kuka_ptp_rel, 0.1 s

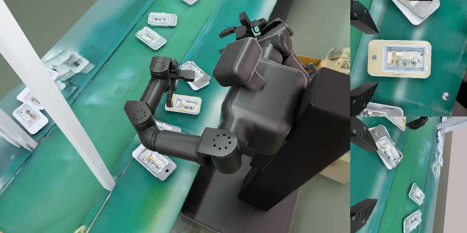R joints 42 -7 -63 -139 -14 39 68, 265 -460 139, 76 29 -58, 35 -94 0, 108. L joints -77 7 -95 -86 -11 8 -84, 349 -104 53, -5 -2 -100, -28 96 0, 108. Camera -8 586 1219, 23 -45 -86, -90 -44 -1

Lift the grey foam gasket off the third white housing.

L: PTP_REL {A1 0.05, A2 -0.03, A3 -0.08, A4 0.07, A5 -0.04, A6 -0.03, A7 0.07}
